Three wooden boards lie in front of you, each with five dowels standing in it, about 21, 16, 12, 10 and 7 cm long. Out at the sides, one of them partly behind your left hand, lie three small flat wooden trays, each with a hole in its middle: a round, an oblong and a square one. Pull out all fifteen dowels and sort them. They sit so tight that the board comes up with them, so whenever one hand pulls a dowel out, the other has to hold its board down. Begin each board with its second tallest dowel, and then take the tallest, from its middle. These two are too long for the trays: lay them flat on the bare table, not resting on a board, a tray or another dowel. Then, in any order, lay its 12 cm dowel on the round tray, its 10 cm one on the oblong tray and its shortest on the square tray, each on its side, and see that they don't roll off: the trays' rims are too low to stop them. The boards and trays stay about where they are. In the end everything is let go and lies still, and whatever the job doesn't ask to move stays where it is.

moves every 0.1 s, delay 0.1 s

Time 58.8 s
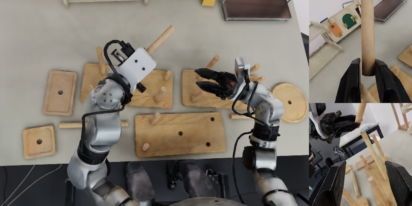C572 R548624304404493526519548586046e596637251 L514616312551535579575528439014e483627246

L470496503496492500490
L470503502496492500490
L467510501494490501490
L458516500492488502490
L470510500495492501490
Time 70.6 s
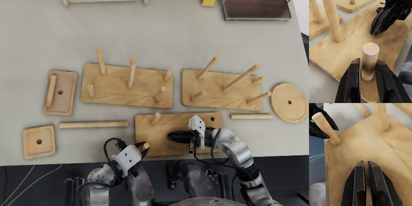C572 R538670270409539513528535589004e600653226 L521666261576541551559492419014e488644192

R508515499495503494500 L501502499500501501487
R516528497492505489500 L503494501503501499490
R524541495489507484500 L506487503506502497490
R524541496489507484500 L506487503505502497490
R523539496489507485500 L505476503505502497490
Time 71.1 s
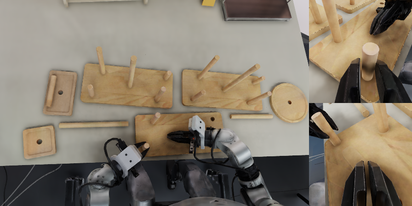C572 R538671270409539513528535590003e600653226 L522666261576540551559493419014e487644192

R523538496489507485505 L505465503505502498490
R523538495489507485505 L505460502506503498490
R523538496489507485505 L502469502503501500490
R522538496489507485505 L489488505501500505490
R522538495489507485505 L480499507500500511490
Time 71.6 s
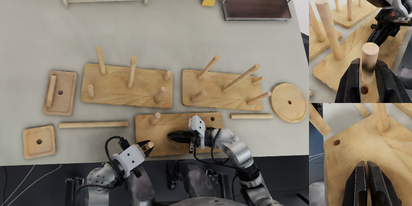C572 R538671271409540513528534590003e600653226 L523656261578538550556496417014e484642193

R515525497492505490505 L468508510499500517490
R507513499495503495505 L461511512499499521490
R503506499497501498505 L457510514500498523490
R499499499498500501505 L456508514500498523490
R500500499498500501505 L455505513500499523490
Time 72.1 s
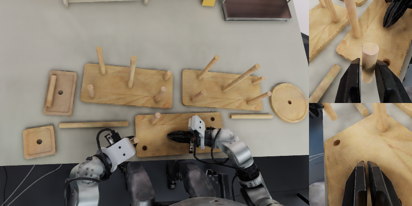C572 R538671271409540513528535589003e600653226 L510660265566558548554508416014e478637198

R501502498 L455504512500499523490
R502504499 L455502512500498523490
R502504499 L455500512500498523490
R502504500 L454499511499498523490
R502504500 L454499510499498523490
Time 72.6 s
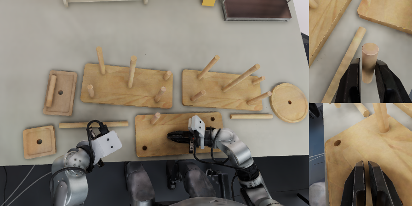C572 R538670270409540513528535589004e600653226 L493663268543579544548521415014e473629202

R502504500 L455498509499498523490
R502504499 L455498509499498523490
R501503499 L455498507498498523490
R501503499 L455498506498498524490
R501503499 L455497505498498524490
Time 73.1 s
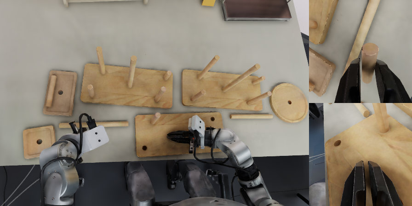C572 R538670270409539513528535589004e600653226 L475665270514591539540531414014e470622206

R501502499 L455497505499498524490
R501502499 L455497504499498523490
R501502499 L454497503498498524490
R501502499 L457497502498498522490
R501502499 L462497501499498519490
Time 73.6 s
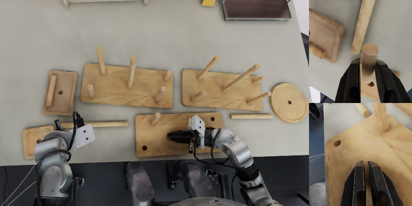C572 R538670270409539513528536589004e600653226 L458666269483593533529537412014e469617209

R501502499 L468497501500498516490
R501502499 L477495503501499512490
R501502500 L480493503502499510490
R501502499 L482492504502499509490
R501502499 L482492504502499509490
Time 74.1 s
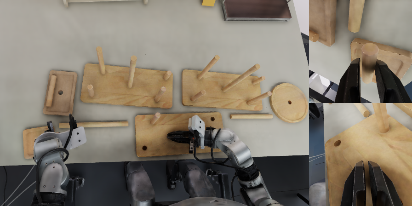C572 R538670270409539513528536589004e600653226 L449668268467590529523538410014e469615211

R501502499 L483493504502499509490
R501502499 L484492504502499508490
R501502499 L485491504502500508490
R501502499 L485491504502500508490
R501502499 L486491505502500507490
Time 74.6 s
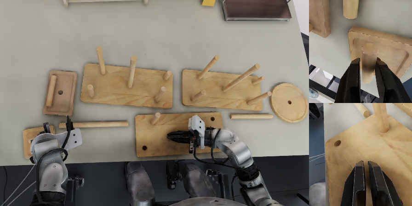C572 R538670270409539513528536589004e600653226 L445669267460587528520538410014e469615211

R501502499 L489491505502499505490
R501502499 L491491506503499504490
R501502499 L493491506503499503490
R501502499 L493490507503500503490
R501502499 L494490507503500503490
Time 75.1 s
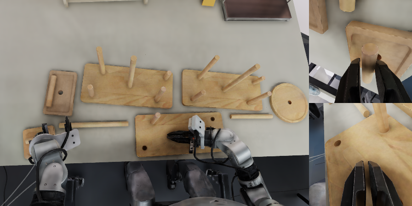C572 R538670270409539513528536589004e600653226 L443669266457586527519537409014e469614212

R501502499 L494490507503500503490
R501502499 L496492506503500502490
R501502499 L497494504
R501502499 L498496503
R501502499 L499498501
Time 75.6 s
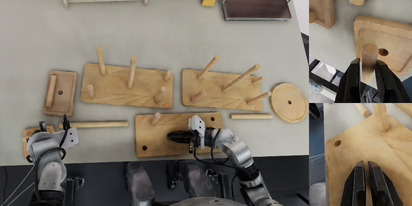C572 R538670270409539513528536589004e600653226 L442667268456585529518540410014e469614212

R501502499
R501502499
R501502499
R501502499
R501502499 L499506502
R501502499 L498511504
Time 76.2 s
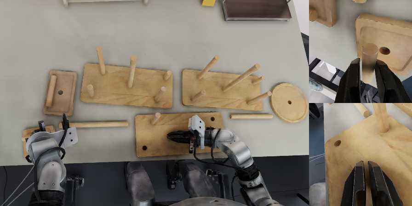C572 R538670270409539513528536589004e600653226 L442667268455584529518541411014e469614212

R501502499 L498514504499499501490
R501502499 L499517500
R501502499 L499513498
R501502499 L499509497
R501502499 L499505498499500500514
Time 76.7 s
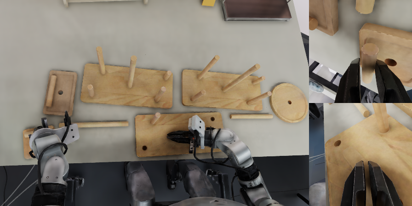C572 R538670270409539513528536589004e600653226 L442670271455584530518541411014e469617215

R501502499 L500504499
R501502499 L500503499
R501502499 L501502498499500500495
R500498499500500500500 L501499498499500499494
R498494499501499501500 L501496498
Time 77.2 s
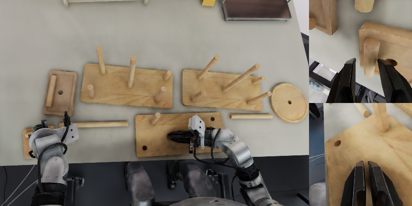C572 R538670270409539513528536589004e600653227 L441671271454584529518541411023e469617215

R498486499 L502488495
R499478500 L504482492
R498477503504498501540 L518483502504502495500
R496477507507496501540 L532484517507505491500
R496484507506497501527 L529489519507505491500
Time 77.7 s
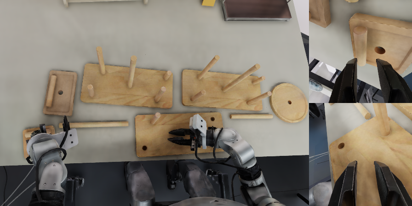C572 R538667270410542512529536589029e600653228 L443666268456585529517540410021e469613212

R495484506507496501508 L531495512505506491500
R495484507508495501500 L536496512505507490500
R495483508508495501500 L539497511505508489500
R495484508508495500500 L540499510505508488486
R495484508509495500500 L542500509505509487486
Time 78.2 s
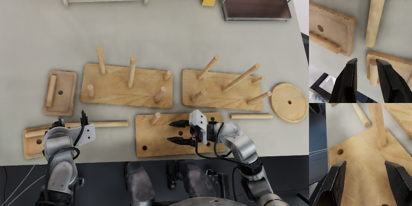C572 R537663273410542511525530592046e600651233 L458664274471587540513544411018e469614211

R495486508508495500500 L539500508504508488494
R495485508508496499500 L540500506504509489500
R495483509509495499500 L542501505504510488500
R496484507508495499500 L540502503504509489500
R496484507508495500500 L541501502504509488500
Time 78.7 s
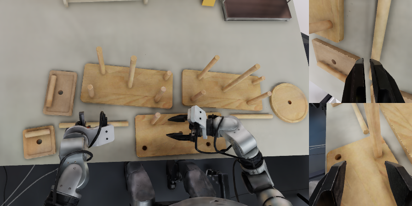C572 R536659276411544509521522595046e600648238 L474664277491587548509549413006e469617211

R495484508509495499500 L544501500504510488500
R495484508509496499500 L541501499503509488500
R495483508509495499500 L542502498503510488500
R495482508509495499500 L544503496503510488500
R495483507508495499500 L542504495503509489500
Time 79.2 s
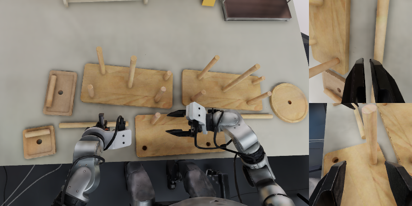C572 R534655278412547507516514598046e599645243 L490664277511584553506553415006e469620211

R494483506508495499500 L542505493503509488500
R494483506508495499500 L542506492502509488500
R494483506508495499500 L541505492502510489500
R495486505506497500500 L530503493501507492500
R495487504506497500500 L524503493501506494500
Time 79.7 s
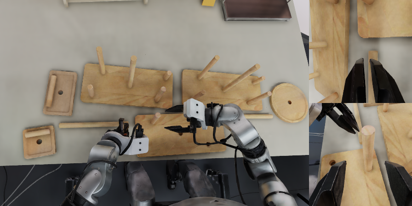C572 R532651280414550506510507599046e598641248 L506666276530578555504556417006e470625211

R495487503506497500500 L522502493502505494500
R494486503506497500500 L523502493502505494500
R495487503505497501500 L520502494501505495500
R495488502505497501500 L517502494500504495500
R495488502505497502500 L515501495500503496500
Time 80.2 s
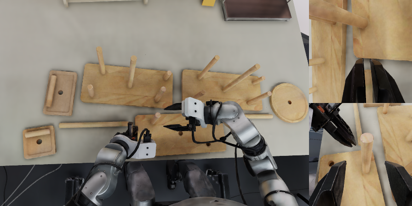C572 R531649281415552505508504600046e597639250 L513667274538575554503558419006e471628211

R495488502505497502500 L515500495500503496500
R494487502505497502500 L514500495501503496500
R494487502505498502500 L514501495500503496500
R495488502505498502500 L513501495500503497500
R496489502505498502500 L510500495500503497500
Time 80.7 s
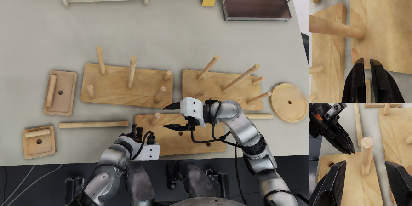C572 R530648281415552504507502600046e597638251 L517667273542573554503559419006e471629211

R497489502505498502500 L507500496
R497489502505498502500 L506500497
R497489503505498502500 L504499499
R497491502503499502500 L505499498
R499494501 L504499498
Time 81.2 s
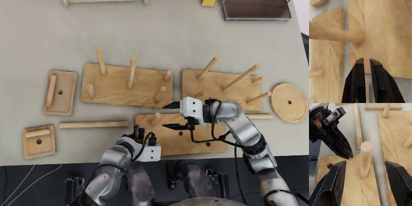C572 R530647281415552505505499600046e596638251 L518667272544572554502559419006e472630211

R499497501 L503499498
L502500498
hold
hold
hold
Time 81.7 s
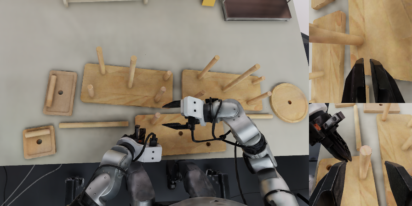C572 R529645281414551505505498600046e596637251 L519667272545572554502559419006e472630211

hold
R493505501500500500495 L501507500
R487510501500500500495 L501513500
R485511501501500499487 L499517500
R488510501501500499489 L498516499499500502500
R492507500500500499486 L496515496496499503500
R495505500500500499491 L494515493494499503500
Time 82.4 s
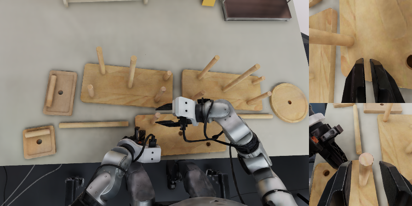C572 R525648282414551505505498600030e593638251 L519672271546572553503558419005e472632211

R498503500500500499473 L493514492494498503500
R499502500501499499477 L494512493494498502500
R499501499501499500486 L494511494495499503500
R500501499501500500486 L494511494495499503500
R500501499500500500486 L494511494494499503500
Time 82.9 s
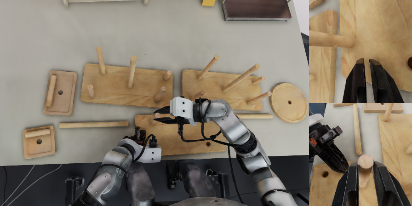C572 R524649282414552505505498600015e592638252 L520672272546571553503559419005e473632211

R496493499502498502490 L489520486489497504500
R493484498505497505490 L485530479484496505500
R494474499504497505490 L486528480485496505500
R494463499504497504490 L487526481486497505500
R494458499504497504490 L487526481486497505500
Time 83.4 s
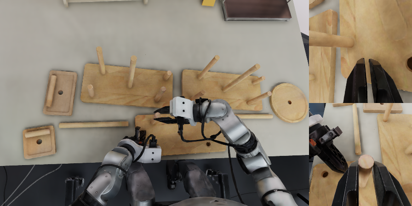C572 R524647282414551506505497600015e592637252 L520672272546571553503559419003e473632211

R496465498503498503490 L487526481486497505500
R516492500501500495490 L487526481486497505500
R531501503504500491490 L487526481486497505500
R527504503504500492490 L487526481486497505500
R526505500503499491490 L490520486489498504500
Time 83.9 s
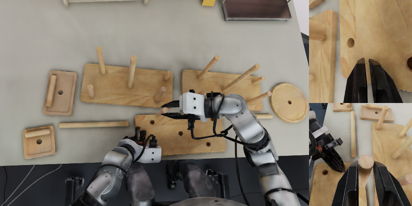C572 R528637283416554508503489599015e595631256 L520672272546571553503559419003e473632211

R532507501504500490490 L492515490492499503500
R540508502505501487490 L495509494495499503500
R526505500503500492490 L495510494495499503500
R526504501504500491490 L496506496497499502500
R533504503505501490490 L496504499498499502500
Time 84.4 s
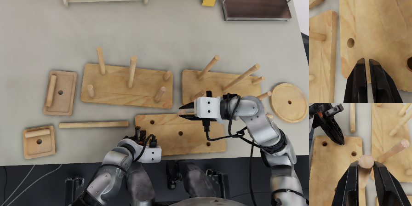C572 R541640283425565510500484599015e604627254 L520672272546571553503559419003e473632211

R542506505506503487490 L498501501500500501500
R541505504506502487490 L498502500
R541504504506502487490 L497503500
R541504504507502487490 L496503500
R541505503506503487490 L496503499
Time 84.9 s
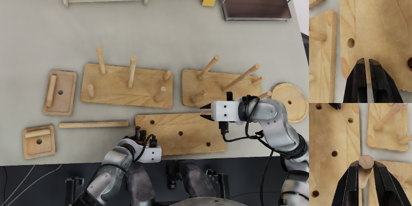C572 R558643284439577518498476597015e615622249 L520672272546571553503559419004e473632211

R542506503506503486490 L496503499
R541506503506502487490 L496503499
R542507502505502486490 L497503500
R542507502505502486490e517484480 L497503500
R542506503505503486490e515483480 L498503499
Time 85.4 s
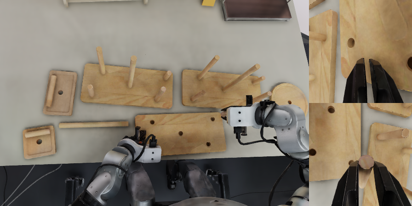C572 R576646284458587526495469595015e623618241 L520672272546571553502559419004e473632211

R541508502504503486490 L498502499
R541509502503502487490 L498502499
R544508504504503486490 L498502499
R531504505503503490490 L499502500
R531504506504503490490
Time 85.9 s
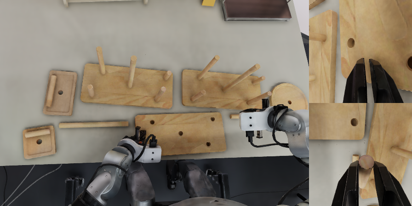C572 R593651284477592531490466594015e628612233 L520672272546571553502559419004e473632211

R537506507504503488490
R546507508505503486490
R532503507504502490490
R533504509504502490490
R537506512505502488490
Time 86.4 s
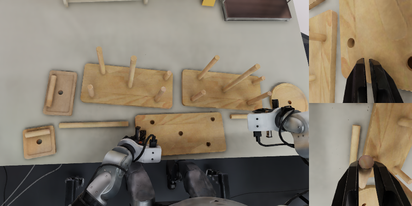C572 R606654286491593535485464592015e630610229 L520672272546571553502559419004e473632211

R546509513505502486490
R547509515506502486490
R547508516507502486490
R546508517507502486490
R545508518507501486490
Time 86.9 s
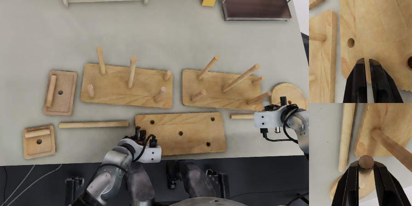C572 R621659292507590542477460589015e630611229 L520672272546571553502559419004e473632211

R545508518508501487490
R543505518508502488490
R534502513506502491490
R530502510504502491490
R527501508504502492490
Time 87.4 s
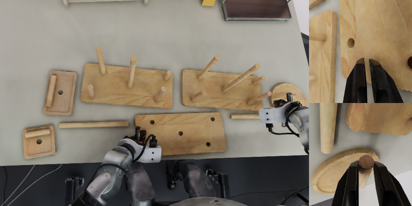C572 R635664298520584550469457585015e629614231 L520672272546571553502559419004e473632211

R525501507504502493490
R523500506503502494490
R520499505503502494490
R518498504502502495490
R517498503502502495490
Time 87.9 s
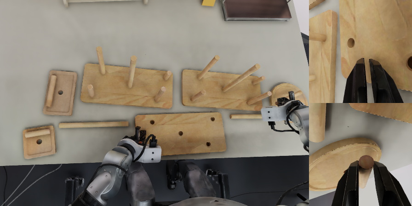C572 R641666302526580554465456583015e628616233 L520672272546571553502559419004e473632211

R516498503502502496490
R516498502502502496490
R515497502502502497490
R512496501502502497490
R510496500502502498490
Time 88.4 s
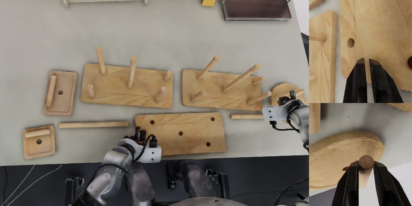C572 R644667303529579555462457582015e627617234 L520672272546571553502559419004e473632211

R509496499501502499490
R509496499501503499490
R509496498501503499490
R509496499501503499490
R507496499
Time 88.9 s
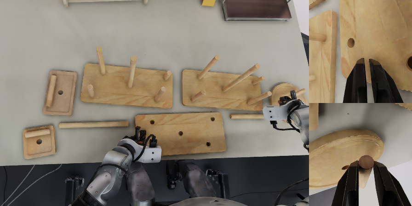C572 R645666303529578555462456582015e627617234 L520672272546571553502559419004e473632211

R506497499
R502498500
hold
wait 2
R500505502
R499510504
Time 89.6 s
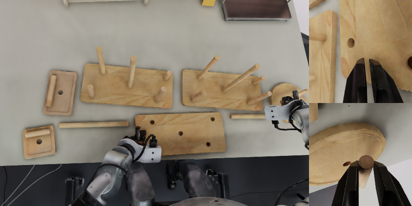C572 R646666303531578555463456582015e627617234 L520672272546571553502559419004e473632211

R498513505
R497513505
R497509504
R498506503
R497503502500499499514
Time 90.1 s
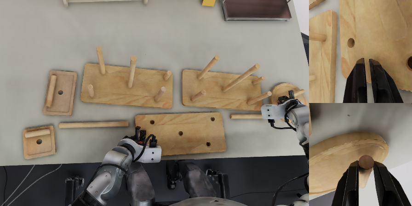C572 R646670304531577555464456582015e626619236 L520672272546571553502559419004e473632211

R497503501
R497501501500499499505
R496501501499498500495
R496499500 L500498500
R497496500 L501495501501500500500
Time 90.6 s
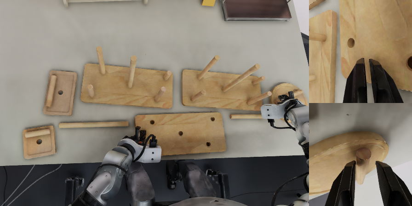C572 R646670305532577555464456582023e626619236 L520672272546571553502559419004e473632211

R500489495 L500487501
R500483492 L501479501
R488476495501497504500 L513475508502501493540
R475474500501495508500 L525473516503501485540
R469471504501494509500 L530476519502501482527
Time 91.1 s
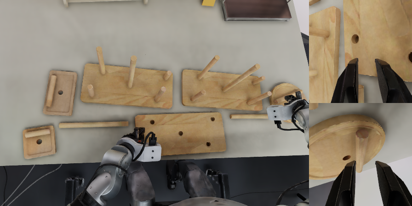C572 R646662303531577556463456582022e628615233 L519668273545572552505557418028e472631212

R467470505501493509500 L531480515499502483508
R471474505502493507500 L527482512499502486500
R471475505502494507486 L526482511500502486500
R470474507502494507486 L527481511500502486500
R468471509503495507493 L529479513500502485500
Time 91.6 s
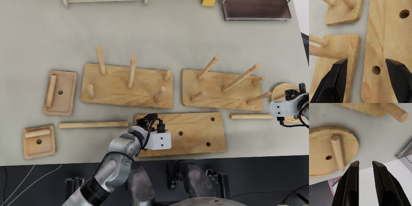C572 R635650305518578559462450578011e629610232 L530662279559562551517552416045e476638220

R466474508502495508500 L529478513500501485500
R463477507502495508500 L529477514500501485500
R462480506502494509500 L529476514500501486500
R458486503501493509500 L529474517500501485500
R455491500500492510500 L530473519500500485500
